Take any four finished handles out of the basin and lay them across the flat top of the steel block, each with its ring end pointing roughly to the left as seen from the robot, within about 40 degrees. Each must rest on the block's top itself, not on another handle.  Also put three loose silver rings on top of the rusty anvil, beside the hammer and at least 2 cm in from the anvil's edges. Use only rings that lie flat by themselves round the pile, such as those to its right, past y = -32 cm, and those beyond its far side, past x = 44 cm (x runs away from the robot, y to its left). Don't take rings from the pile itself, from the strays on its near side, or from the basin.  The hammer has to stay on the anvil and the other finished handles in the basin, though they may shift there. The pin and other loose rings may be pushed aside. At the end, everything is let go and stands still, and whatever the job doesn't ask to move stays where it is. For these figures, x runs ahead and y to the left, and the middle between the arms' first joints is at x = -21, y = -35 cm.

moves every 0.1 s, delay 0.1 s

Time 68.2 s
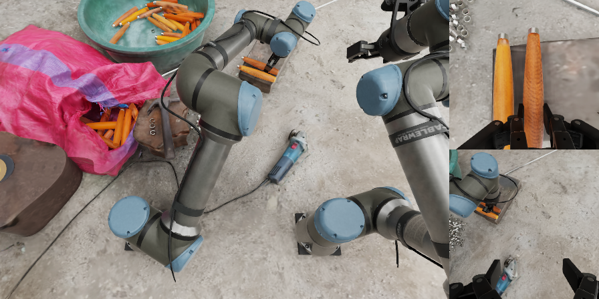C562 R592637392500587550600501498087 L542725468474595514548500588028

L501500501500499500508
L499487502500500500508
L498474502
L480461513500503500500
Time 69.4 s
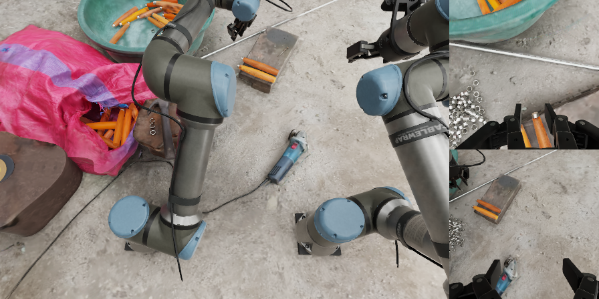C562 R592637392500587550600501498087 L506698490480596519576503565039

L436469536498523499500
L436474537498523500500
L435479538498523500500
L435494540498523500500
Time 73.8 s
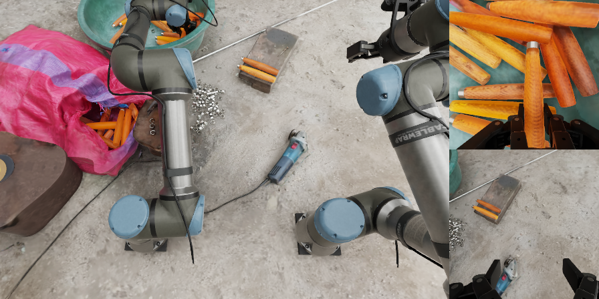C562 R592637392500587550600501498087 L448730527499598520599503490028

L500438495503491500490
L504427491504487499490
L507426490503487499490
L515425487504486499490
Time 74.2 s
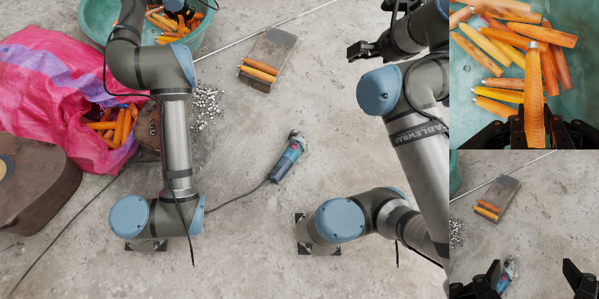C562 R592637392500587550600501498087 L449706524497597523600502504028

L520427485504486500490
L533436479503484500490
L542445476502483499490
L556468472501481499490
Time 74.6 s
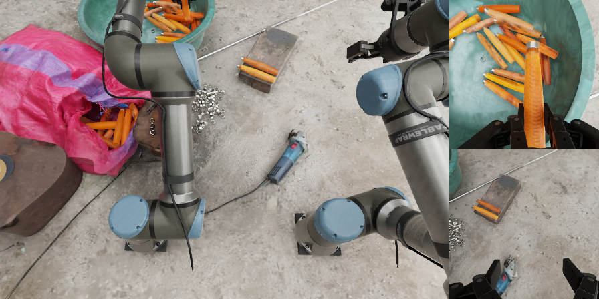C562 R592637392500587550600501498087 L457685519493597525598502521028

L563484471500479498490
L566506471498477498490
L565516472498477498490
L564526473498477499490
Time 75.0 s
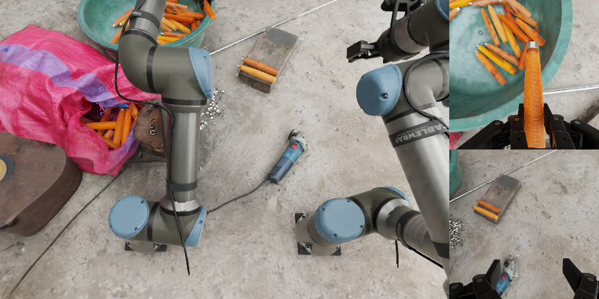C562 R592637392500587550600501498087 L480680508488597522588500547028

L563530473498477499490
L561533474498477498490
L561533475498477498490
L560536474499481499490
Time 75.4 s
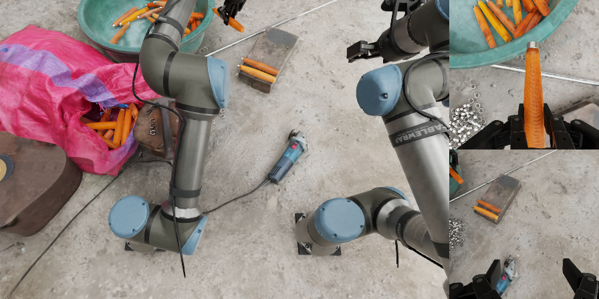C562 R592637392500587550600501498087 L503691498484598515571500571028

L560538474499486500490
L558539474500490500490
L557541475500491500490
L553543476500491499490
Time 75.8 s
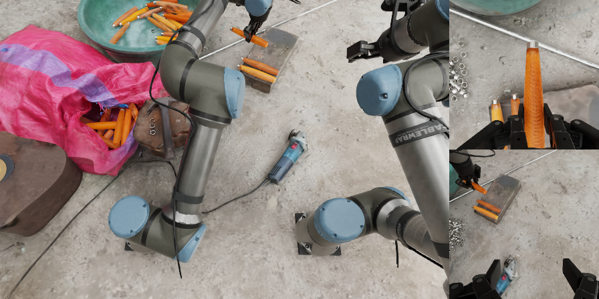C562 R592637392500587550600501498087 L525705489483598511557501582028

L550545476500492500490
L532541484500495500490
L516537492
L502524499
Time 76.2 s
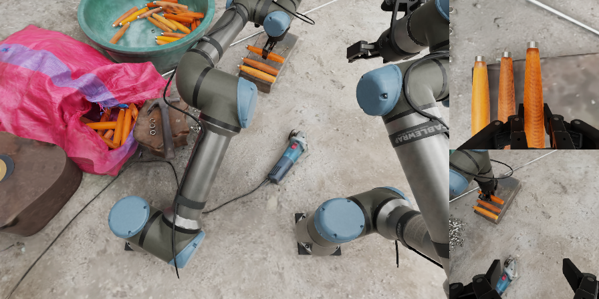C562 R592637392500587550600501498087 L541720482482598510549500587028

L501514499
L500504499
L500502500
hold
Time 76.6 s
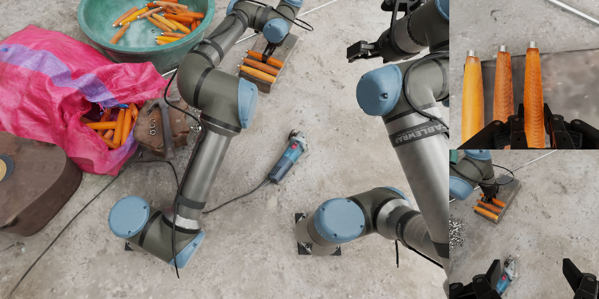C562 R592637392500587550600501498087 L541725482482598510549500587028

hold
hold
hold
L501500500500500500514
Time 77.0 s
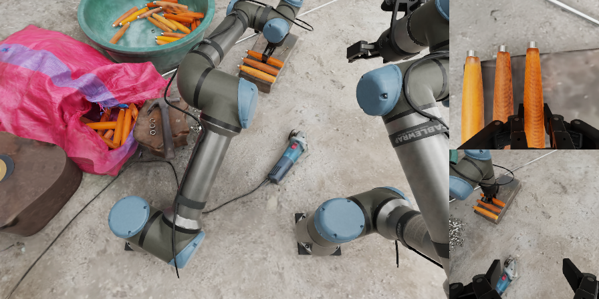C562 R592637392500587550600501498087 L541725482482598510549500587028

L501500501500500500508
L499487501500500500508
L497475502
L477461507499500499500
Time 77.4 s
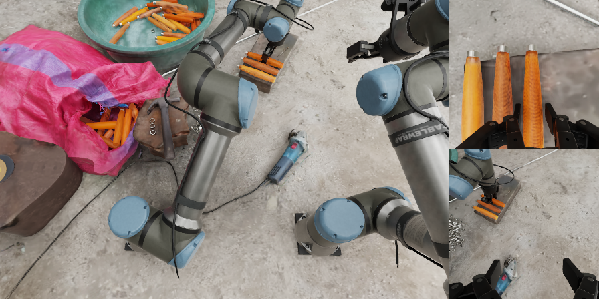C562 R592637392500587550600501498087 L542723482482598510549501587037

L458454515
L440454519500499498500
L437458520500499498500
L432463521500498497500
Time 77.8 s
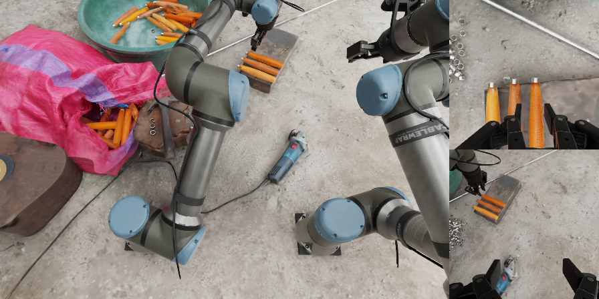C562 R592637392500587550600501498087 L526708487483598509549500587036

L431467521500498497500
L430472521500498497500
L429475522500499496500
L428478523500498496505
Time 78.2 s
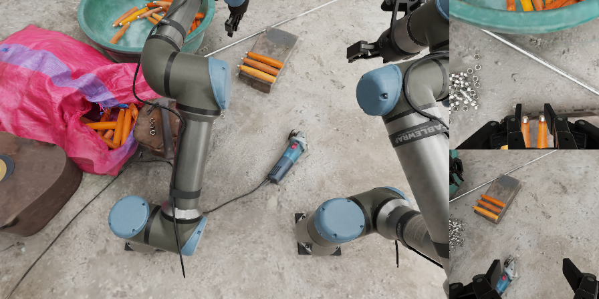C562 R592637392500587550600501498087 L501697494486599508547499588036

L427478523501498496505
L427483522501498496506
L427486523501498496500
L427498523501498496500
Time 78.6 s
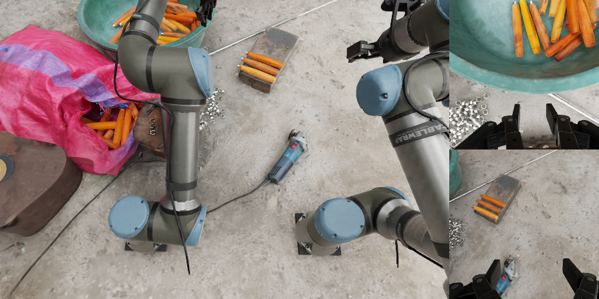C562 R592637392500587550600501498087 L474691502491599508545496589041

L428508523500498496500
L434530520498499497500
L441543518496499497500
L454559514496499497500
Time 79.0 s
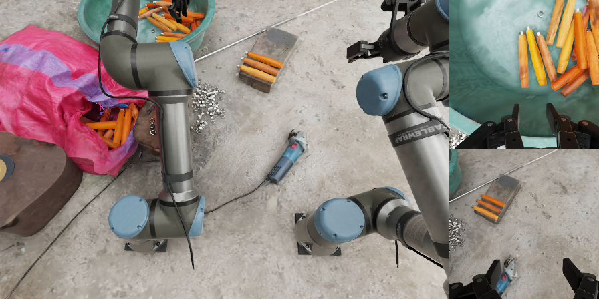C562 R592637392500587550600501498087 L449696510496600507543495590042

L462565511496498497500
L476565507496499498500
L483561504496499498500
L493542502497499498500
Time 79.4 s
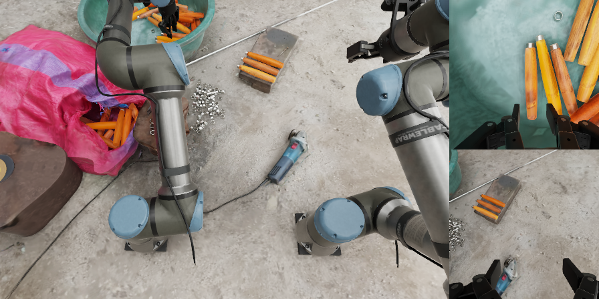C562 R592637392500587550600501498087 L437719514499600502542499591042

L495526500
L498509500
L498504500
hold
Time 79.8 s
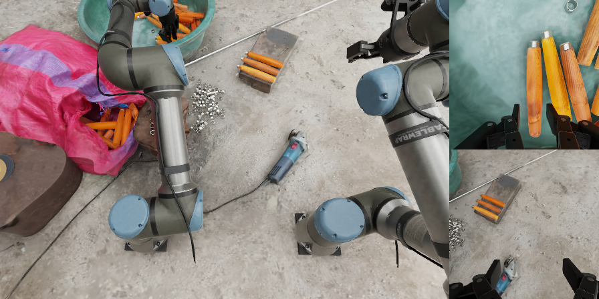C562 R592637392500587550600501498087 L435728514500600500541500591042

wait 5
L500509500
L501518500
L501525500500499500500
L501525499
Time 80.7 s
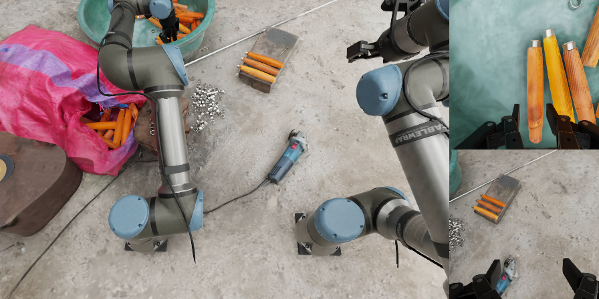C562 R592637392500587550600501498087 L435732514500600500541500591042

L501519499499498500500
L501512499
L501505500
hold
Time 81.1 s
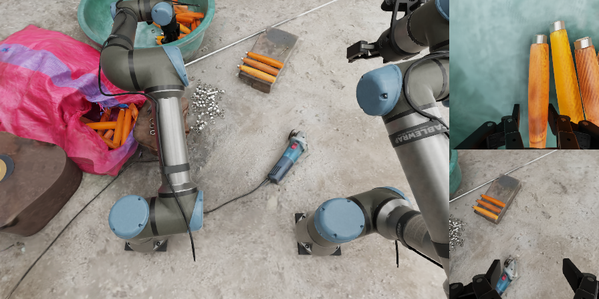C562 R592637392500587550600501498087 L435739514500600499539501592042

L501499502500500500460
L502499503500500500460
L502498503500500500460
L502499501500500500474
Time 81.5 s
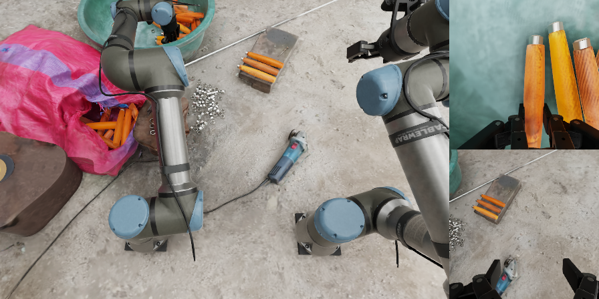C562 R592637392500587550600501498087 L435739515500600499539501592027

L501499500500500500474
L501499500501500500474
hold
hold
